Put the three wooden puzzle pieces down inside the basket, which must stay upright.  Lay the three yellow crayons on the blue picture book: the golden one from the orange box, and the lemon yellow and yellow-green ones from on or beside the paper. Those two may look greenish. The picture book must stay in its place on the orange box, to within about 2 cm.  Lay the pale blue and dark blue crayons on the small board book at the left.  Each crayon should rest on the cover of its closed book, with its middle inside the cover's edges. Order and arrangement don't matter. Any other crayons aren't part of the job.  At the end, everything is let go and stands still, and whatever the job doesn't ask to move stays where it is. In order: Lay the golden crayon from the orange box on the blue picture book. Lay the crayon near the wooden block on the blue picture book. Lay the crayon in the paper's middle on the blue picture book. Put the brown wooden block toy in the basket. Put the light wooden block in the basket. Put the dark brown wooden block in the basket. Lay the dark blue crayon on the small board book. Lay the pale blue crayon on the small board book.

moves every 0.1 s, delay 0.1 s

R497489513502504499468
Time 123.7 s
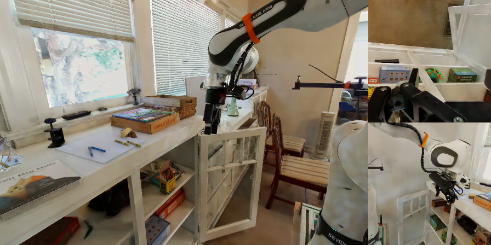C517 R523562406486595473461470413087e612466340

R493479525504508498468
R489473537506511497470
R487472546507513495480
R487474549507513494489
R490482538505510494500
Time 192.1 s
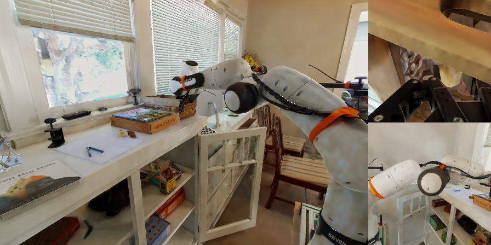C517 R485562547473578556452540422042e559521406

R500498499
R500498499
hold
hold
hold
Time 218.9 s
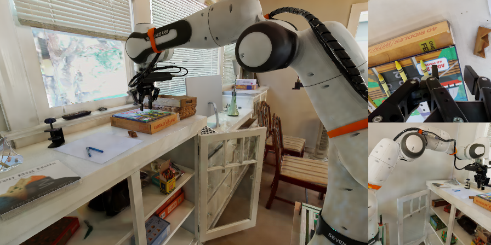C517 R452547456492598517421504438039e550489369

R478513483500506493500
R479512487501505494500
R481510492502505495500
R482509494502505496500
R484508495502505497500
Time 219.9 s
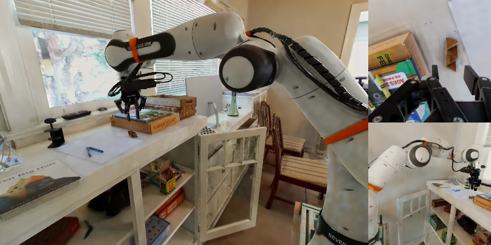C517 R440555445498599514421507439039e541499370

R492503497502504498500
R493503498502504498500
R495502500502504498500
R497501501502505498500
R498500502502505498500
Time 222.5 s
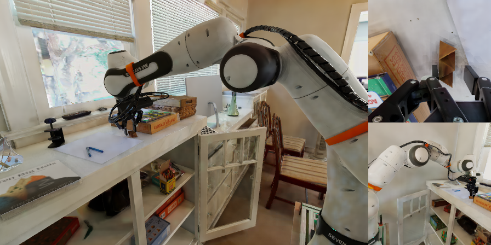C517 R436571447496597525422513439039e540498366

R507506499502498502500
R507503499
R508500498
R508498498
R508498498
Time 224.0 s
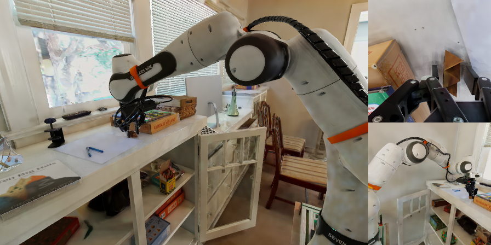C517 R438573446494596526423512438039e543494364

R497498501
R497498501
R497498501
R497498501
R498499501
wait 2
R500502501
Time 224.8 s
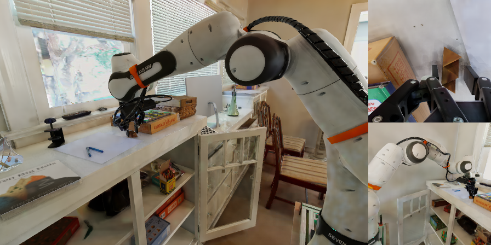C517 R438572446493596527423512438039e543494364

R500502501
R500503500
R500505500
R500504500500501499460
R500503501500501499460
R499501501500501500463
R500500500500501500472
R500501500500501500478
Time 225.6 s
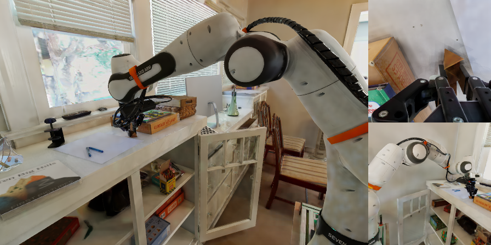C517 R437573446494596527423512438021e542495364

R501502500500501499479
R501501500500501499479
hold
hold
hold
hold
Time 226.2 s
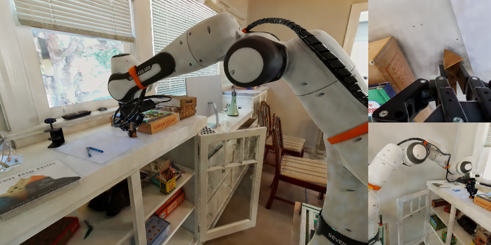C517 R437573446494596527423513438021e542495364

R501493498
R501486496
R502471492
R502457489
R503462489
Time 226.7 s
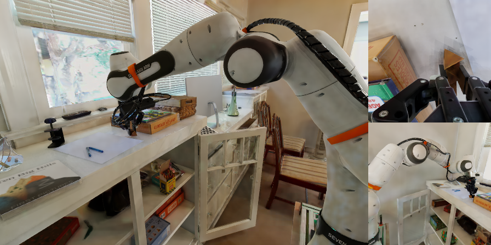C517 R437569446495596527423513438021e542495364

R504472491
R505485495
R505493497
R504496498
R504496498
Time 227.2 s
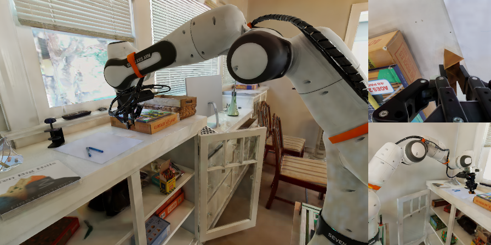C517 R437563444495596527423513438021e543493363

R503496498
R503497497
R503497497
R503499496
R503500497
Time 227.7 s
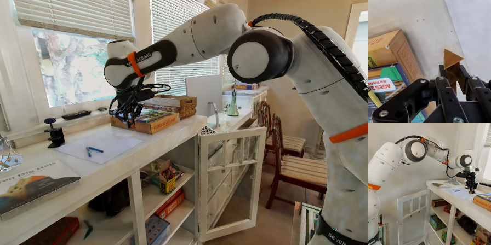C517 R438562444495596527422513438021e544493363

R502501498
hold
hold
R498501500
R497501501
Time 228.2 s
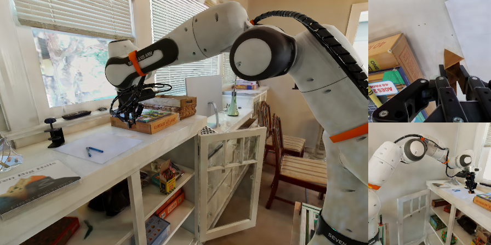C517 R439562443495596527422513438021e544492362

R497500501
R497500501
R497500501
R498500501
R498500502
R498500502
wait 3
R505486512501498501490
R510471522502495502490
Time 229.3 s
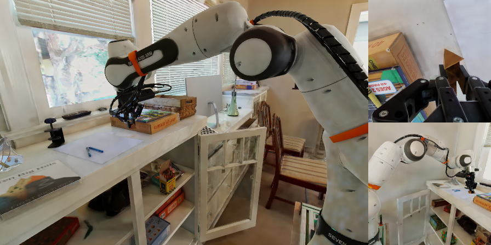C517 R438561443495596527422513438021e545491363

R518457537504493503490
R524449548505490503490
R525453549505490503490
R523462546504490502490
R519471541504491501490
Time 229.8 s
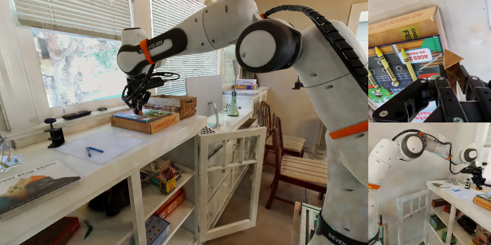C517 R447546459488594533426514434021e550488366

R511482527502492501490
R509485527502492501490
R509484530502492501490
R512481535503491502490
R509484529502493502490
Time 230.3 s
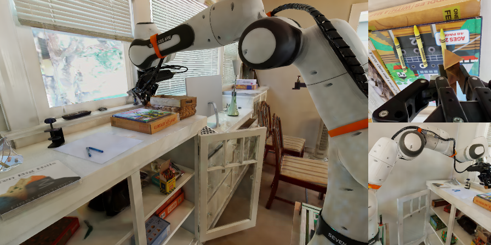C517 R453540471486592537430517431021e554487369

R510484530501492502490
R511485532502492502490
R512483537502491502490
R508487530502492502490
R508489532502492502490
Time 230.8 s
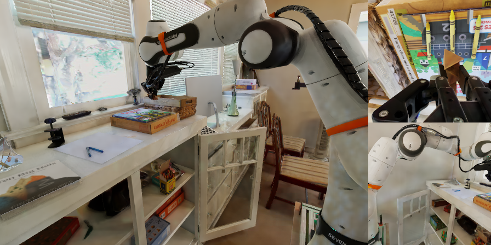C517 R460534484482590539433518428021e556487373

R507491535502492502490
R509491540503491502490
R505493534502492502490
R505496536503492502490
R505497538503492502490
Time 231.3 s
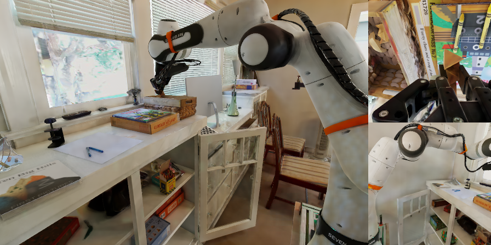C517 R467531495479588542437520425021e558488377

R507497543504491502490
R503498536503492502490
R505500538503492502490
R505502540504492502490
R507504545505491502490
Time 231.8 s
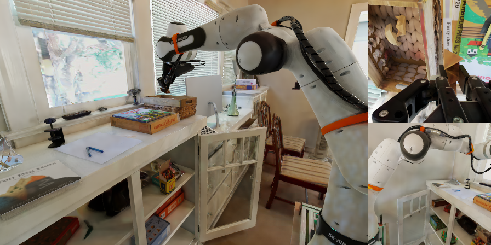C517 R473530508475586544440522423021e559491383

R503504536504492502490
R504508537504492502490
R504511539504492502490
R506513543505491502490
R503511535504492502490
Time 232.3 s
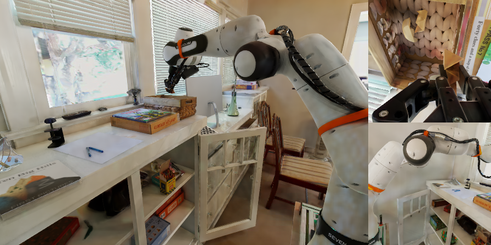C517 R479533521472584547444525421021e561495389

R503517535505492502490
R503521534505492502490
R504527536505491502490
R502522529504492502490
R501527527504492502490
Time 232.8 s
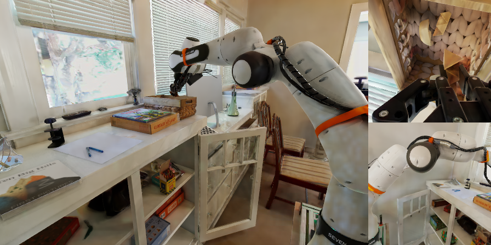C517 R484541532468581549448528420021e562501395

R499531524505492502490
R499534523505492502490
R499531518504494501490
R497529516502495501490
R493525513501495501490
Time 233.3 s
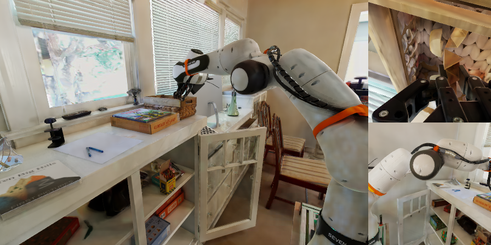C517 R486551539466579551451531419021e562507400

R491521512501496501490
R490517512502496501490
R490515512502496501490
R490513512502496501490
R491511511501496501490
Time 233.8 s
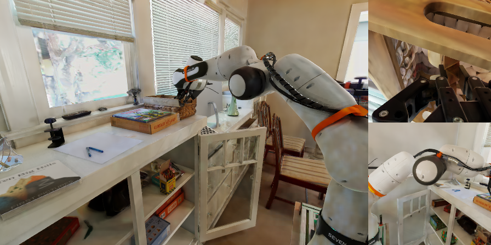C517 R485558541466579551451531419021e561511402

R491510511501496501490
R492510511501496501490
R492510509501496501490
R493508507500496501490
R493506505500496501490
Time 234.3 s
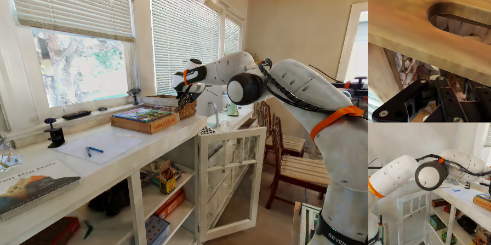C517 R485561544466578552451532419021e561515404

R493504504500496501490
R494503503500496501490
R494503502500496501490
R494503501500496501490
R495502501500497500490
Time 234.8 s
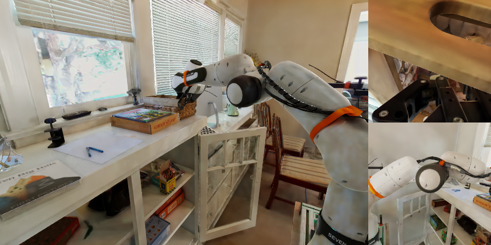C517 R484562544464578552452532418021e561517405

R496500501
R498497501
R499497500
R501497500
hold
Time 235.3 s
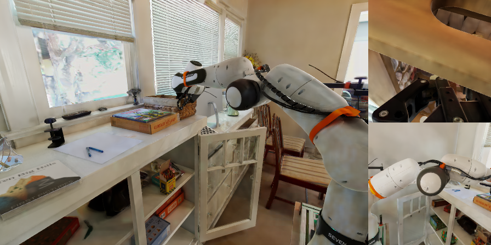C517 R482562545463578551453532417021e560520406

hold
hold
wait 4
R501501499500500500514
R500501499500500500514
R500501499500500500514
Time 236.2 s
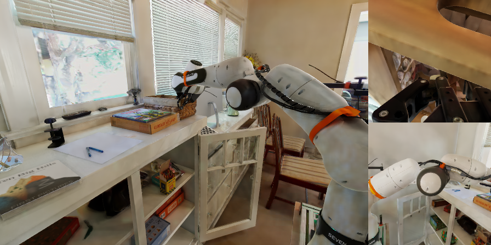C517 R483561545463578551453532418026e561520406

R500501499500500500507
hold
hold
hold
hold
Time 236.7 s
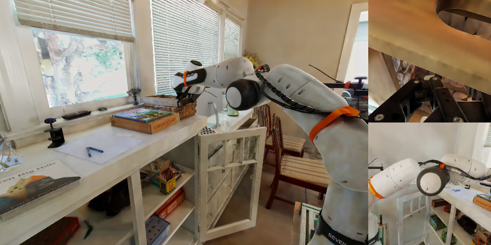C517 R483562545463578551453532417033e561520406

hold
hold
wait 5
R506486492
R511474484
R506456473497500499500
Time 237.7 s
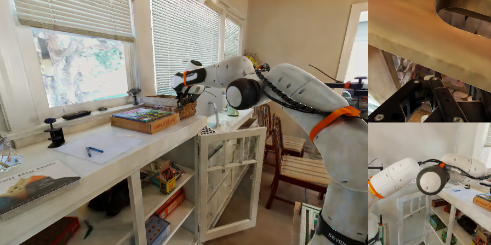C517 R483560545463577552453533418033e561516404

R499443465493501497500
R489442453491501496500
R483447445490502495500
R481463446491503495500
R483478449491504495500
